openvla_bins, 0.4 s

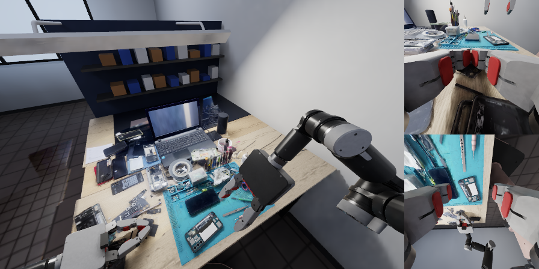R 110 295 534, -42 79 45, 31 59 -75, 106. L -226 391 583, 84 -7 53, 47 57 -67, 12. Base. Camera 691, 0 -78 -62

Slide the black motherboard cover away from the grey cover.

128 128 128 128 128 128 255 136 139 115 128 101 105 29 128 128 128
